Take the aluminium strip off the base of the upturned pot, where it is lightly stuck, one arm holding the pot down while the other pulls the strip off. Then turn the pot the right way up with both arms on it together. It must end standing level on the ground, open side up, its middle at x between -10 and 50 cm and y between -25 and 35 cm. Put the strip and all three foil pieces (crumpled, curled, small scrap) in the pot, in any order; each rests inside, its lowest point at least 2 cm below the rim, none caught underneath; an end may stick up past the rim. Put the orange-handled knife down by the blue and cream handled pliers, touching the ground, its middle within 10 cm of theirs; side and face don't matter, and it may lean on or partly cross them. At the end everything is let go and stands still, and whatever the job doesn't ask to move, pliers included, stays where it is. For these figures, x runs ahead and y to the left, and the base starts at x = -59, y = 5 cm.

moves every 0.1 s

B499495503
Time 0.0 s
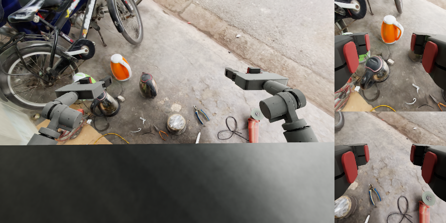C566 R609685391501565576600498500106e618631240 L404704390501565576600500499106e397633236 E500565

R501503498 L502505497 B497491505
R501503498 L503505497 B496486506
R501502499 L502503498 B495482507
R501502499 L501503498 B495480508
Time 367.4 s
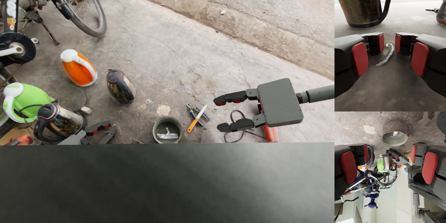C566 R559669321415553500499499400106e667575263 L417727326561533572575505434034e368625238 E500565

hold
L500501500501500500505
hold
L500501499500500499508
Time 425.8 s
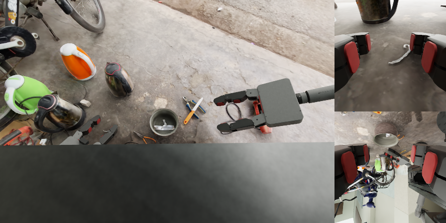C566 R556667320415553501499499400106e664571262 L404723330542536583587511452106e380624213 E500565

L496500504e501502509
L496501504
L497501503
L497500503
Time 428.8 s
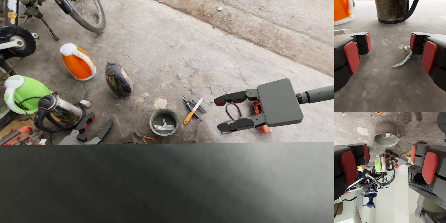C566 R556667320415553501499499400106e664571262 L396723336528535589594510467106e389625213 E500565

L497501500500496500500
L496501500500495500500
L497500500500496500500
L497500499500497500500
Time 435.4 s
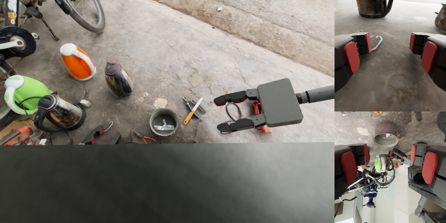C566 R556667320415553501499499400106e664571262 L411723316538536585592498460106e393622203 E500565

L502500500
L503501500
L503501500500498500500
L503500500500497500500
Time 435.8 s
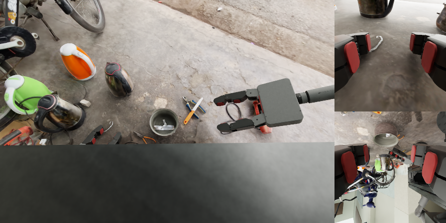C566 R556667320415553501499499400106e664571262 L412723316536536586593498462106e396621202 E500565

L504500499500497500500
L504501499500497500500
L503501500
Le497499496
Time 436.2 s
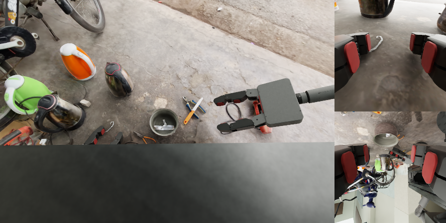C566 R556667320415553501499499400106e664571262 L414723316533536587594499465106e399621201 E500565

Le495499496
hold
hold
hold
L500496500
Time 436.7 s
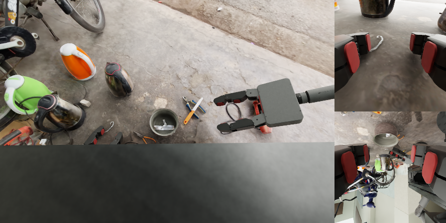C566 R556667320415553501499499400106e664571262 L413723316533536587594499465106e398621200 E500565

L499492501
L497494503501503500500
L496497504501505500500
L494497506501506501500
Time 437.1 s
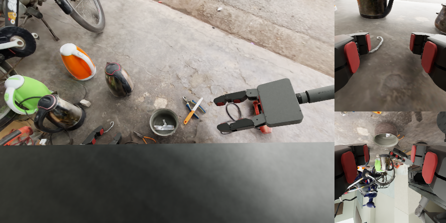C566 R556667320415553501499499400106e664571262 L412722315536537586592499461106e395620200 E500565

L495498506502505501500
L496498506502505501500
L497498505501504501500
L497499503501503501500
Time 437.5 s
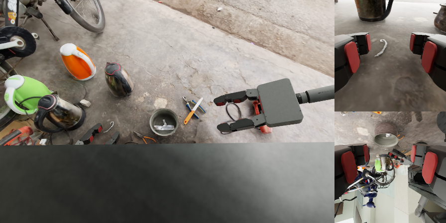C566 R556667320415553501499499400106e664571262 L410721318541535584590501456106e389622203 E500565

L497499503501503500500
L498499504501503500500
L497500504501503501500
L498500503
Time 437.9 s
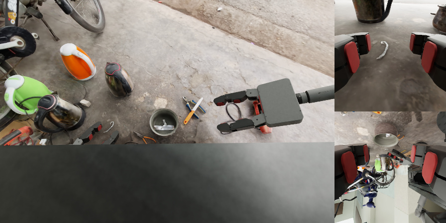C566 R556667320415553501499499400106e664571262 L409720319544534583588502452106e385622206 E500565

L498500503501502500500
L498500503501503500500e487502510
L497499504501503501500
L497499503501502501500
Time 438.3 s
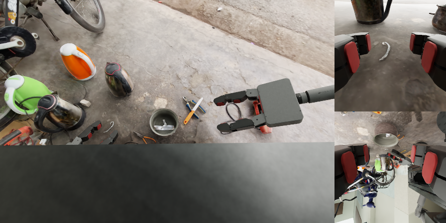C566 R556667320415553501499499400106e664571262 L408720320547534581586503449106e381623210 E500565

L497500502501502500500
L497500503501503500500
L497500504501503501500
L498500504501503501500
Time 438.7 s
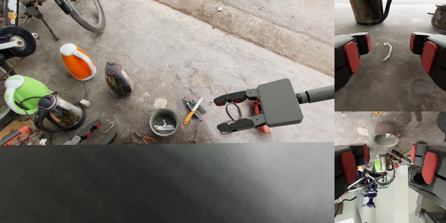C566 R556667320415553501499499400106e664571262 L407720321550533580584504446106e377623214 E500565

L498500503
L499499502
hold
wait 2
L500502500
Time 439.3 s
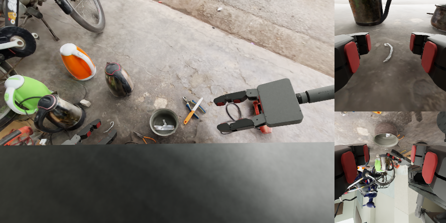C566 R556667320415553501499499400106e664571262 L407720322551533580583504445106e376623215 E500565

L501503500
L502503501
L502503501
L502503500e498502512
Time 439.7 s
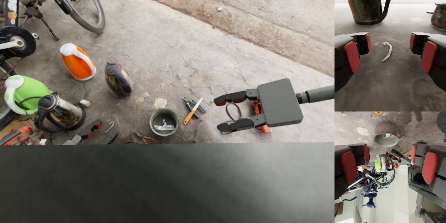C566 R556667320415553501499499400106e664571262 L408721322551533580583504445106e375624217 E500565

L502503501e498502513
L502503501e496502515
L502503501e495501516
L501503500e494501518
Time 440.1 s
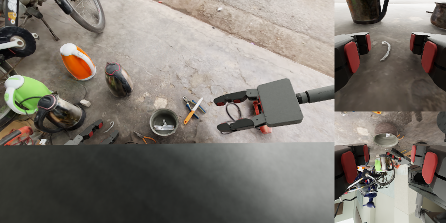C566 R556667320415553501499499400106e664571262 L409723322551533579583504445106e376624220 E500565

L501503501e493501519
L501503501e492500520
L500502501e492500520
L500502500e491499520
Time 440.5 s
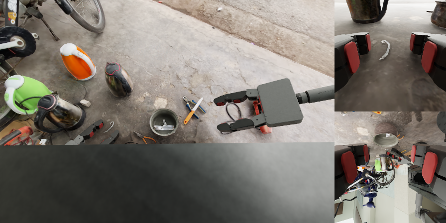C566 R556667320415553501499499400106e664571262 L409724322551533579583504445106e375624223 E500565

Le489499521
L500502500e488498522
L500502500e486498524
L500502501e486497522
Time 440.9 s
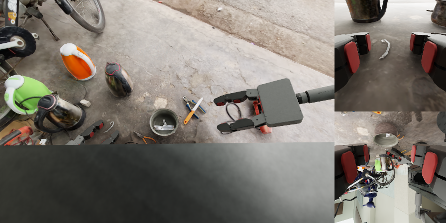C566 R556667320415553501499499400106e664571262 L409724322551533579583505445106e375624226 E500565

L500502501e484497520
L500500500
hold
hold
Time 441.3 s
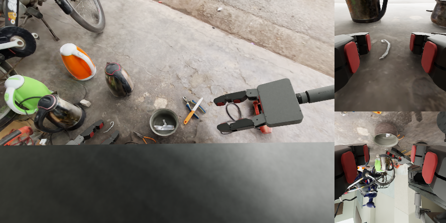C566 R556667320415553501499499400106e664571262 L409724322551532579583505444106e374624228 E500565

hold
L500501500
L499502499
L499502500
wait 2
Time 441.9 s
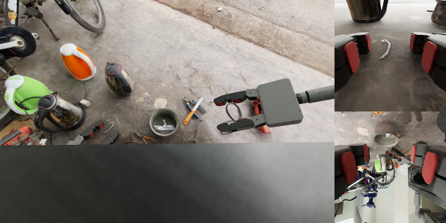C566 R556667320415553501499499400106e664571262 L409724322551532580583505445106e373624230 E500565

hold
hold
hold
L500501500500500500484
L500502500500500500484
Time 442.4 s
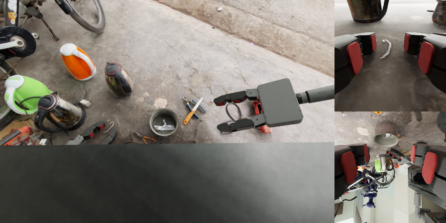C566 R556667320415553501499499400106e664571262 L408725323551532580583505445081e373624230 E500565

L500503499500500500492
L500502499500500500480
L500500500500500500519
L500500500
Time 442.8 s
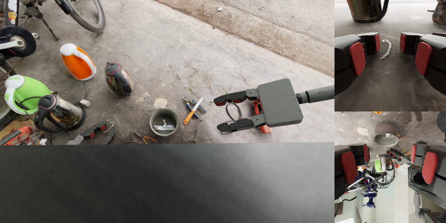C566 R556667320415553501499499400106e664571262 L409725323551532580583505445064e372624231 E500565

L501502499500500500512
L500501499
L500500500500500500460
L500502500500500500460
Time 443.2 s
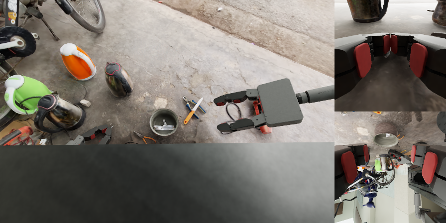C566 R556667320415553501499499400106e664571262 L409725322551532580583505445021e372624231 E500565

L500502500500500500496
L500502500500500500473
hold
hold
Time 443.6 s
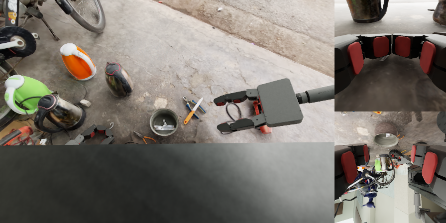C566 R556667320415553501499499400106e664571262 L409725323551533580583506445001e372624232 E500565

hold
hold
L500496500
L500492500
L500490500500500499540
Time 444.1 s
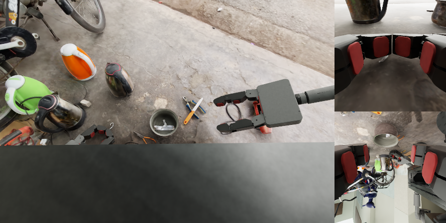C566 R556668320415553500499499400106e664572262 L409724323551532580583505444002e372624231 E500565

L500488500501500498540e500495496
L500491500501500499540e501499494
L500493500500500500540
L500496499500500500540
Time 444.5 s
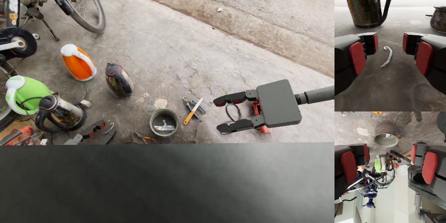C566 R561670318415553500499499400106e668573261 L413723321552530580583505445075e379625225 E500565

L501500497499500500535e498498502
L501500499499500500540e493497509
L501499500500500500514e490497512
Le487496516
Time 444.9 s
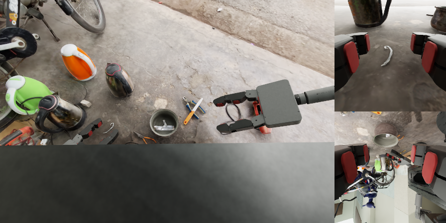C566 R561670318415553500499499400106e668574261 L413723320551531580584504445106e381626221 E500565

Le487496516
Le488496514
Le488496515
Le488496515
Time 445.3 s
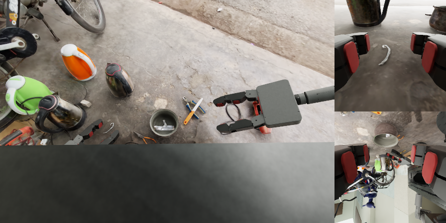C566 R561670318415553500500499400106e668574261 L414723320551531580583504445106e381626222 E500565

Le487496515
Le487496515
Le488496515
Le488496515
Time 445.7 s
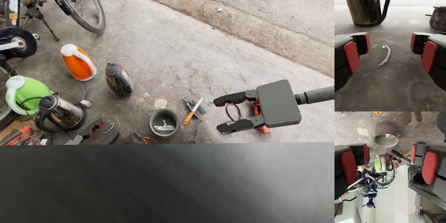C566 R561670318415553500500499400106e668574261 L414723320551531580583504445106e381626222 E500565

Le487496515
Le488496515
Le488496515
Le488496515
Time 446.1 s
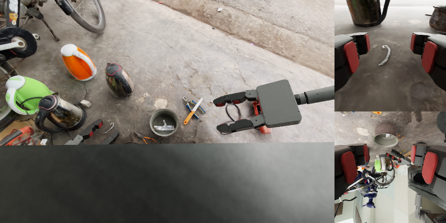C566 R561670318415553500500499400106e668574261 L414723320551531580583504445106e381626222 E500565

Le488496515
Le488496515
Le488496515
Le487496515
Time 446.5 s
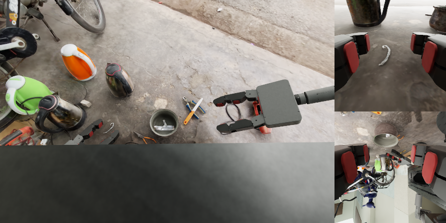C566 R561670318415553500500499400106e668574261 L414723320551531580583504445106e381626222 E500565

L499502500
L499503500
L499503500500501501500e495499508
L499502500e496499507
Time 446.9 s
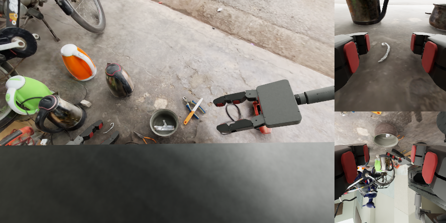C566 R561670318415553500500499400106e668574261 L413725319552532580583504445106e379625225 E500565

L498503499499501500500
L499503499
L499503500500501501500
L499503500
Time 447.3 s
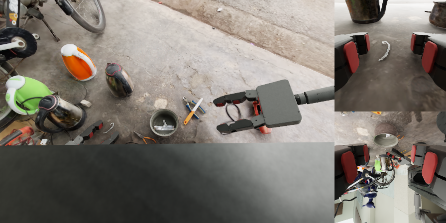C566 R561670318415553500500499400106e668574261 L413726319552533579582504444106e376625228 E500565

hold
L499501500
L500502500
hold
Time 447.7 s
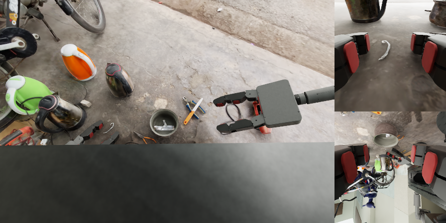C566 R561670318415553500500499400106e668574261 L413726319552533579582504444106e375625229 E500565

L499502500
L499502500e495504497
L500503500
L499501502
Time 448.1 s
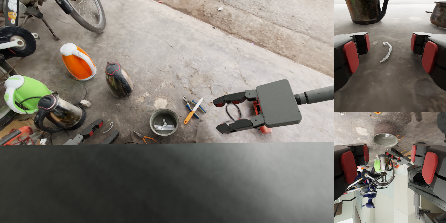C566 R556668319415553500499499400106e663572262 L408723323553532579582505443106e369623232 E500565

L499502500
L500502500
L500503500
L499503500
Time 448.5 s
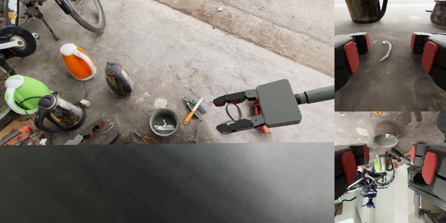C566 R556668319415553500499499400106e664572262 L409724323553532579582505443106e369623232 E500565

L499502500
L500502499
L500503500e495504499
L500503500e495503499
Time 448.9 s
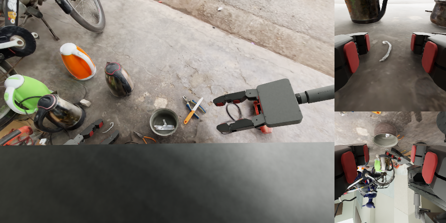C566 R556667319415553500499499400106e664572262 L409724323553532579582505443106e368623232 E500565

L498503500
L500500500
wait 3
L499501499
L498502498
L498502498
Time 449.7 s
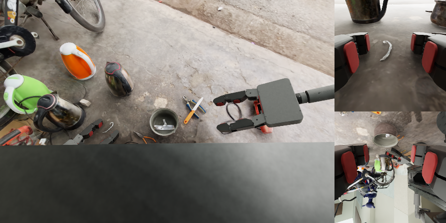C566 R556667319415553500499499400106e664571262 L408723323553532579582505443106e367623232 E500565

L499501498
L499501499
hold
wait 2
L500501500500500500480
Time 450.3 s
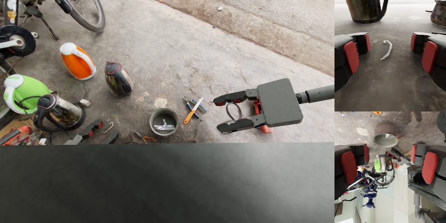C566 R556667319415553500499499400106e664571262 L408723322553532579582505443087e367623232 E500565

L500501499500500500480
L501502496500500501496
L501500498500500500479
L501501499500500500494
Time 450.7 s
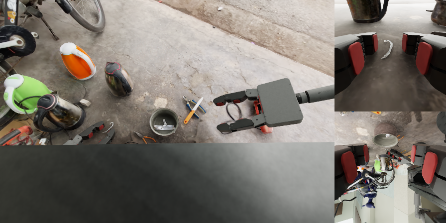C566 R556667319415553500499499400106e664571262 L407723322552532579582505444071e367623231 E500565

L501502500500500500481
L501501501500500500487
L501502501
L501502501500500500486
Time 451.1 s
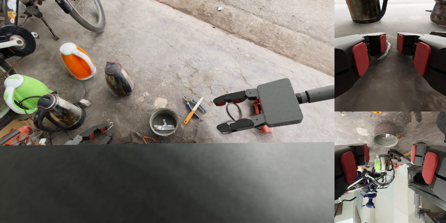C566 R556667319415553500499499400106e664571262 L408723322552532579582506443023e367623231 E500565

L501503501500500499492
L500504501499500499492
L501502501500500500476
L500503501
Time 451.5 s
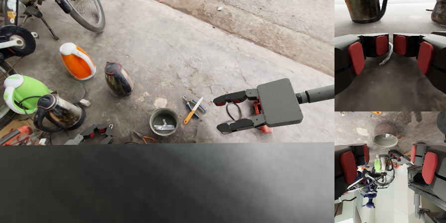C566 R556667319415553500499499400106e664571262 L409724323552532579582506443002e368623232 E500565

L500503500
L500502500
L500502501
L500502501
